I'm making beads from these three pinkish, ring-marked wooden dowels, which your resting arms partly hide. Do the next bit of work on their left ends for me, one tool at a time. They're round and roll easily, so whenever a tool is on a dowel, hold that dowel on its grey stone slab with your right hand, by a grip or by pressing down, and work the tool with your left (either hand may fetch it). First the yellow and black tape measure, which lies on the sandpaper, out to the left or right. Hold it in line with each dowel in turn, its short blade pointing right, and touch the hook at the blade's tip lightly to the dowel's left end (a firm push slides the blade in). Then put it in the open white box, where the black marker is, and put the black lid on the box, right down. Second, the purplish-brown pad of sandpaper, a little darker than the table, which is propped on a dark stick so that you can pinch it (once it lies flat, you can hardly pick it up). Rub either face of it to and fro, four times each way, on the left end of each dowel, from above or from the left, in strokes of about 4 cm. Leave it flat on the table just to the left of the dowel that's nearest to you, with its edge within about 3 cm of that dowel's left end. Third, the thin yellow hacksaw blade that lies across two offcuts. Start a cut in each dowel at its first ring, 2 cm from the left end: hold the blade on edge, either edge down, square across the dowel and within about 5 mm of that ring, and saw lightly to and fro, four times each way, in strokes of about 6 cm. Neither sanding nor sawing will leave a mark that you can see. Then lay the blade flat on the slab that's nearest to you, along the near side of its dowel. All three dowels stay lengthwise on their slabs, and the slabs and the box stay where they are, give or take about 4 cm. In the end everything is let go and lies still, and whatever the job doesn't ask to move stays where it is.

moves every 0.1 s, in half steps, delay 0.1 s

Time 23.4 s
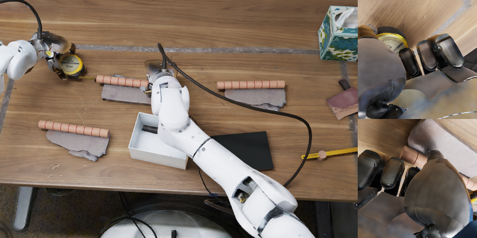C563 R478772415480598505481501402020e543708304 L415769430500600499509501600068e387681316

R498504496 L506500500
R498504496 L510500497
R498504496 L514498497
R498504498 L510498499
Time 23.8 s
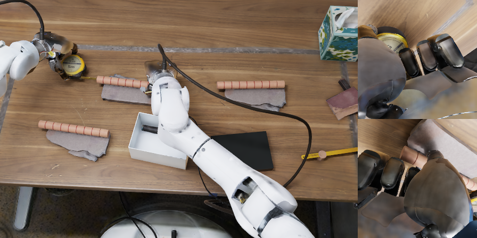C563 R478772414480598505481501402020e543708304 L416769430499600499508501600068e387681315

R498502498 L506498500
R498502496 L506498500
L506498500
L494498502
L480498503
L482498505
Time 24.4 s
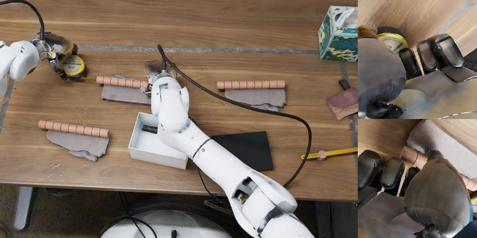C563 R477772414480598505481501402020e543708304 L415769429500600499509501600068e387681315

L488496505
L498496504
L500496504
L500496504
L498496504
hold
